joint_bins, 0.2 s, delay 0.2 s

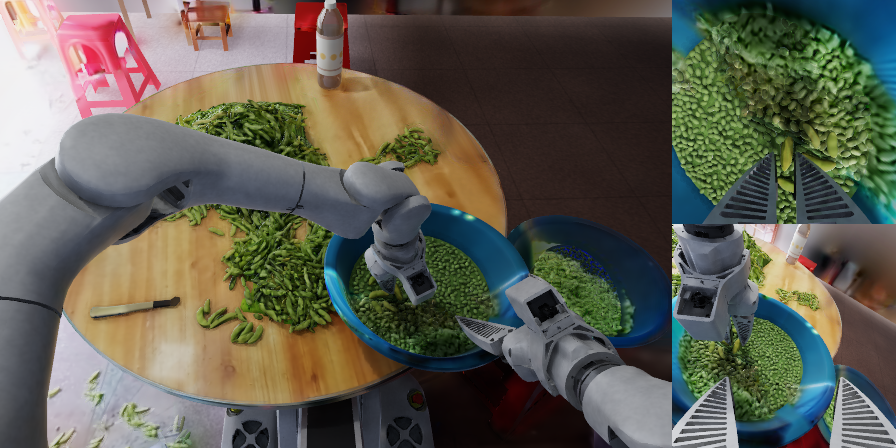R joints -139 -62 65 -168 114 -64 -56, 363 -259 231, 76 2 -65, 34 -86 37, 119. L joints -16 6 116 -93 -10 17 -53, 489 -137 79, 20 -16 -97, -37 90 -22, 21. Camera 37 20 825, 63 -4 -77, -3 -100 3

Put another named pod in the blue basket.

128 128 128 128 128 128 128 252 124 133 127 123 127 126 126 47
